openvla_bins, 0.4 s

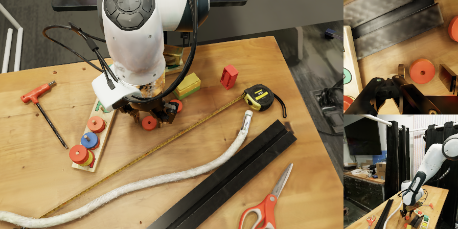R -55 14 650, -1 45 89, 97 22 -10, 50. Camera 601, 0 -46 -89

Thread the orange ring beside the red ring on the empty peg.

128 128 128 128 128 127 146
